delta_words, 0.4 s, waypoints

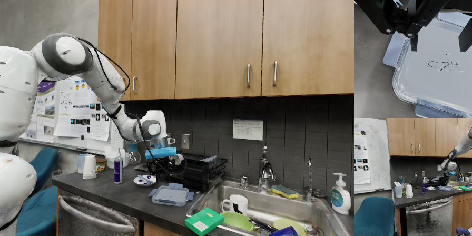R -60 312 841, 13 99 7, 99 -14 6, 55. Camera 400, 0 1 100, 100 -2 0

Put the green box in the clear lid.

R right 94 down 4 near 119 tipnear 3 cw 34 open 21
